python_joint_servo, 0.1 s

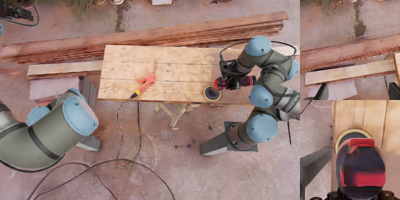R joints -35 -53 -138 -81 90 -40, 238 -391 859, 0 0 -100, 100 9 0, 42. L joints -46 -54 -110 -85 71 41, 378 555 1120, 49 -1 -87, -2 -100 0, 88. Camera -200 -3 1714, 36 1 -93, 4 -100 0
right.servo_j([-0.607, -0.928, -2.407, -1.408, 1.569, -0.701])
right.gripper.move(0.042)
left.servo_j([-0.805, -0.944, -1.917, -1.482, 1.241, 0.717])
left.gripper.move(0.088)

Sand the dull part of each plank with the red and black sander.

right.servo_j([-0.606, -0.924, -2.405, -1.415, 1.569, -0.700])
right.gripper.move(0.002)
